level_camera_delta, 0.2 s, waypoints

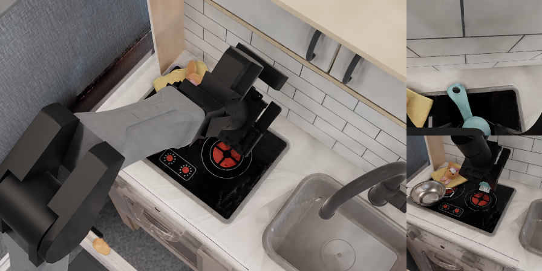R 60 829 380, 42 82 38, 72 -5 -69, 61. Camera 854, 0 91 41, 100 0 0

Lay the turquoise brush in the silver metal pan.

R499501499499500500499
